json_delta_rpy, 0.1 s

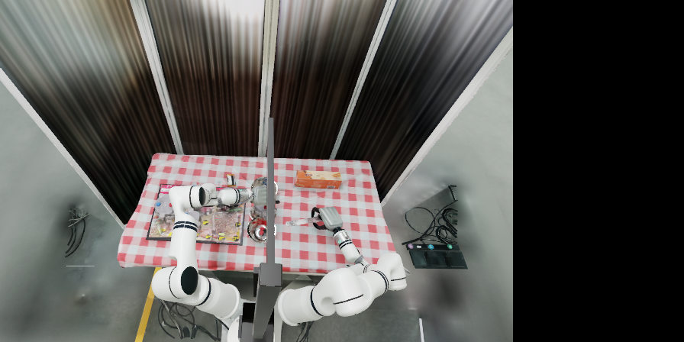R 414 -227 75, 7 74 -67, 89 26 37, 24, tips -22 99 110, -39 120 136, -35 88 77, -47 85 61, -66 89 51. L 464 0 129, 19 2 -98, 9 -100 0, 96, tips 9 74 136, 22 157 141, 29 86 94, 42 85 73, 60 88 60. Camera -195 20 1352, 56 2 -83, 7 -100 2

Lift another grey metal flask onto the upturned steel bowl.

{"right": {"grip": 0.00}, "left": {"position": {"x": 0.7, "y": -0.1, "z": 2.7}, "grip": 1.00}}
